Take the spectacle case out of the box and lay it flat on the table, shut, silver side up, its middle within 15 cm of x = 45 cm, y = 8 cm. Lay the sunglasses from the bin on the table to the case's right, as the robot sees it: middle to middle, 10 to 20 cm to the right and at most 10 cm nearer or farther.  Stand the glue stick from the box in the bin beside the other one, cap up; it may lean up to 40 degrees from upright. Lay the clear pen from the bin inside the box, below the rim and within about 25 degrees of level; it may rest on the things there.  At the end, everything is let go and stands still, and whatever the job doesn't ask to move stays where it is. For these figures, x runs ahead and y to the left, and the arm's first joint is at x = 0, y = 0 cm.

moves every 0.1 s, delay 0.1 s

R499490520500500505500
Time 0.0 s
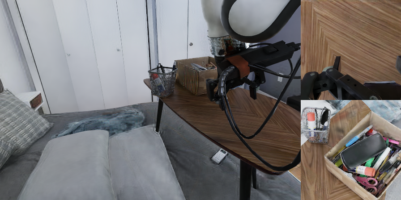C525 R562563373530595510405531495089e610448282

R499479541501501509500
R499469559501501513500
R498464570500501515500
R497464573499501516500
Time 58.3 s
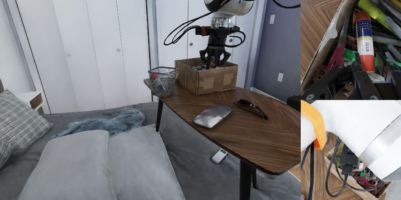C525 R566562455483596480426501567032e608487352

hold
hold
hold
hold
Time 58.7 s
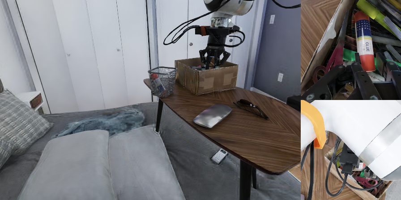C525 R566562455483596480426500567032e607487352

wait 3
R501499499500500500468
R501499499500500500468
R501499499500500500472
R501499499500500500474
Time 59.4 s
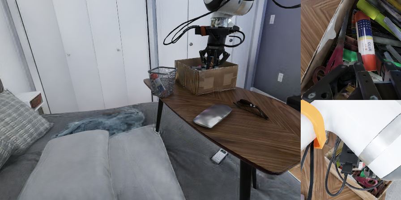C525 R566562455483596480426500567026e607487352

R501499499500500500474
R501499499500500500474
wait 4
R503497503
R507494506
R510491510
R512489513
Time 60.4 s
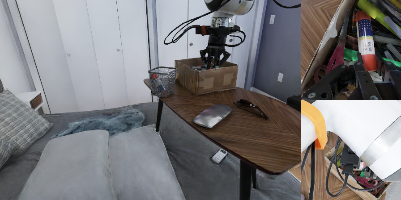C525 R567561455482596480426500568025e608487353

R510474512506499494490
R508461511512499488490
R503450507517497484490
R498442502520495482490
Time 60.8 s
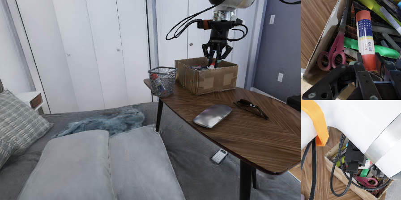C525 R569554459486598486426499568025e608486352

R488446494520489484490
R483454489520485486490
R474467485519478489490
R468476482518471491490
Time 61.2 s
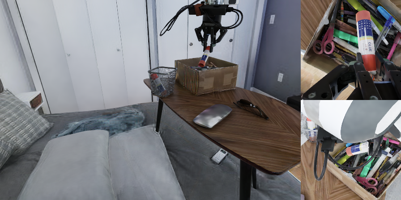C525 R562537461498600507420494560025e604475343

R463481480517467492490
R459483479517465493490
R457483479517464494490
R456484479517463494490
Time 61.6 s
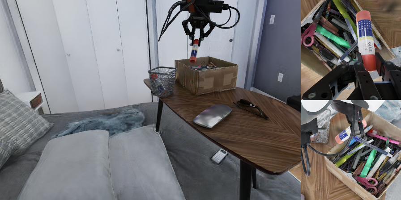C525 R549530458498597522407490536025e602467334

R456487481517463494490
R455490483518463494490
R453495485518464494490
R452499487518464494490
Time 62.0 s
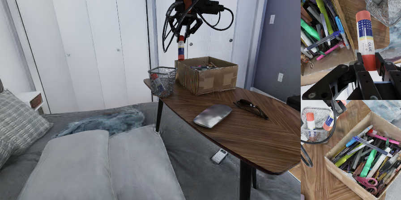C525 R530525453487592538401488494025e602462327

R455501489517467494490
R459502491516470494490
R472502494512477495490
R481501496510482495490
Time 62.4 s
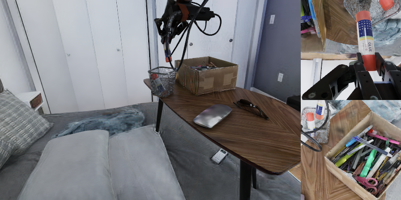C525 R514525450476586546407494463025e601461325

R492500499507488496490
R498500501505493497490
R501500502503496497490
R502500502503497497490
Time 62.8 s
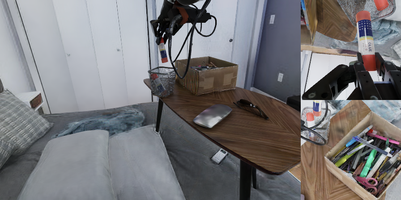C525 R510525449472584547411497454025e600461324

R503500502503497497490
R502500502502497497490
R502501501502498498490
R502501501
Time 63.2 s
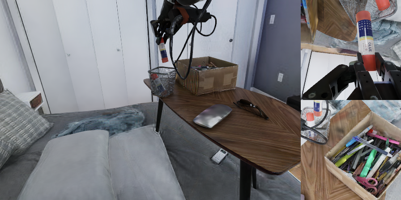C525 R510525449473583548412499452025e600461324

R502501501
R502500501
hold
hold
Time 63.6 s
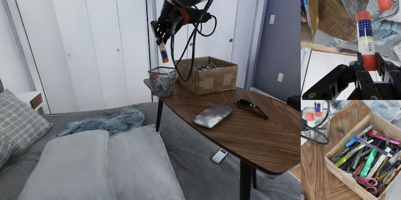C525 R511525450473583549413500451025e600461324

hold
hold
hold
hold
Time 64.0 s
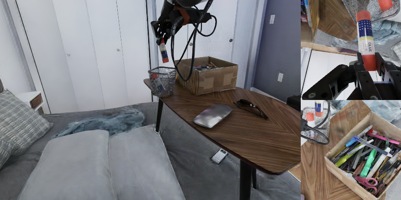C525 R511525450473583549413500451025e600461324

hold
hold
hold
hold
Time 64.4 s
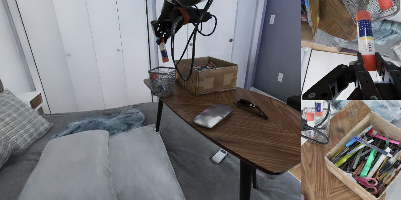C525 R511525450473583549413500451025e600461324

hold
R500516499499498501490
R499531499499496501490
R499535499499496502490
R498542500498495502490
R497546501498494503490
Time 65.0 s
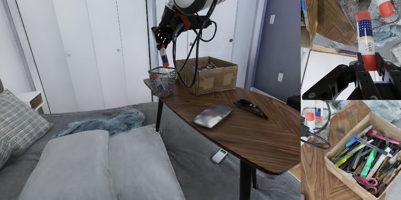C525 R511531449472583548414500450025e600461325

R497538502499495503490
R496536501499496503490
R495532500499497503490
R495527499499498502490
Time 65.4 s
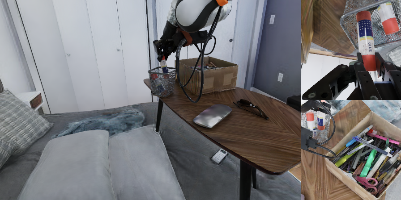C525 R511543448470583546416499446025e600463328

R495524499
R496521500
R496518501
R496516501
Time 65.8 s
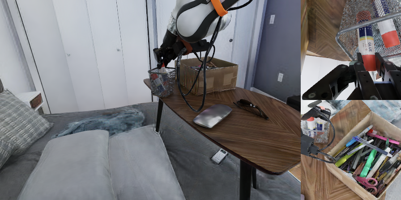C525 R510550447469584545416498445025e600464329

R496511502
R495510502
R494509502
R494511501
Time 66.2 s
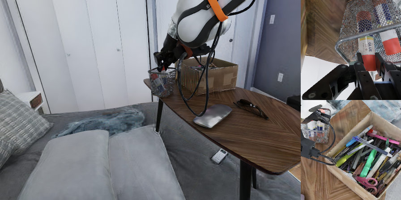C525 R510553446469584545417498445025e600465330

R494512501
R494510501
R495508502
R495505503
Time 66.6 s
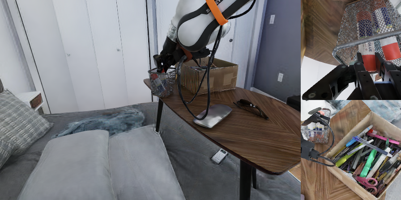C525 R510555446469584545417498445025e599465331

R496503504
R496503504
R496503504
R496503503
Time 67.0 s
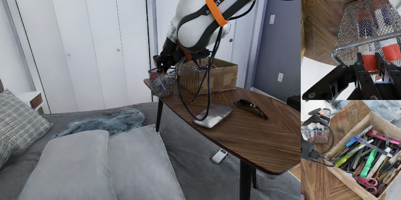C525 R510555446468584545417498445025e599466331

R496502503
R497500503
R498499503
R498498503
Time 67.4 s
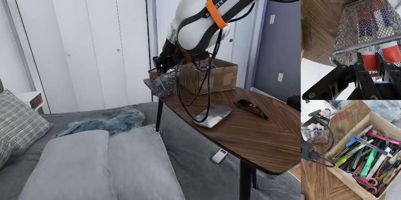C525 R509557446468583545416497445025e599466331

R498498502
R499499501
hold
hold
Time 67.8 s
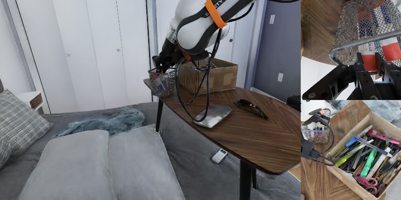C525 R509556446468583545416497445025e599466332

hold
hold
R501500500500500500514
R501500500500500500506
R501500500500500500506
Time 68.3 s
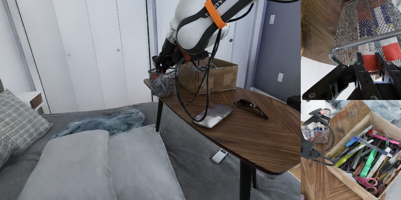C525 R509556446468583545416497445029e599466332

hold
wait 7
R502486497
R504472495
R507456491
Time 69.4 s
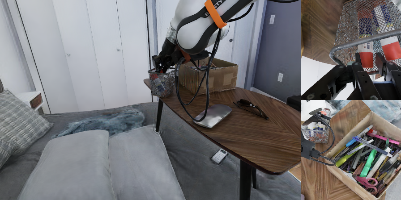C525 R509555447467583546416497445031e599466331

R509445485
R514437477
R517434471
R515453473
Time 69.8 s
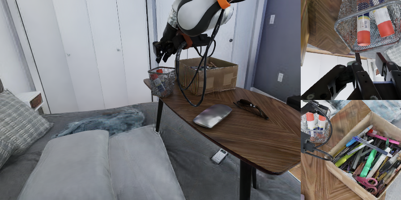C525 R510540446467582547416497446031e601462326

R513474477498498498500
R509494482498498498500
R506505486498498499500
R504507489
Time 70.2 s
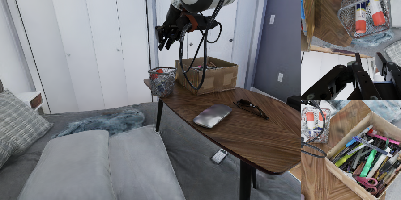C525 R513530442468582547416498446031e603457319

R503504490
R503500492
R502497494
R502497496
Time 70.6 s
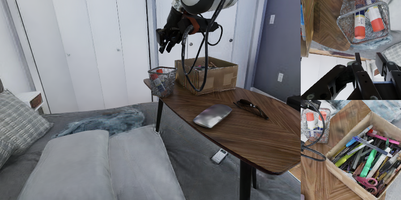C525 R513532440468583545416497445031e604457319

R501497498
hold
hold
R499501502
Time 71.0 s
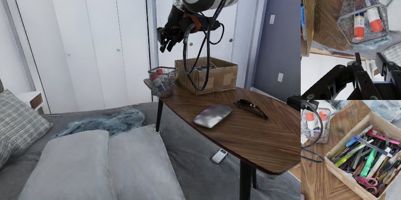C525 R514531439468583545417497445031e604456317

R499501503
R498501502
R498501502
R498501502
R498501502
R498501502
R498501502
R498501502
R498501502
R499500501
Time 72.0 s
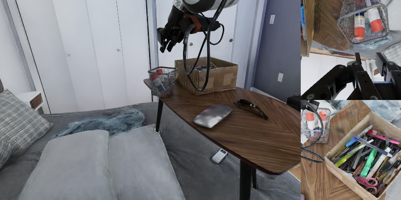C525 R514531439468583545416497445031e604456317

R499499501
R499498501
R499498501
R499498501
R499499501
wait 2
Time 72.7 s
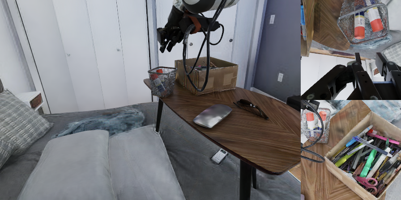C525 R514531440467583545416497445031e604456317

hold
hold
hold
hold
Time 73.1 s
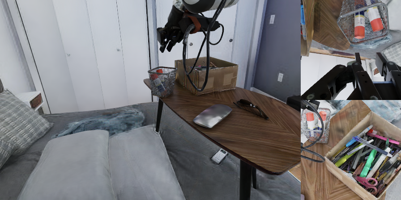C525 R514531440467583545416497445031e604456318

hold
hold
hold
hold
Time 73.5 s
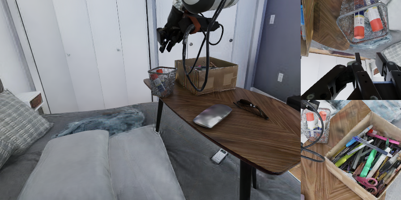C525 R514531440467583545417497445031e604456318

done
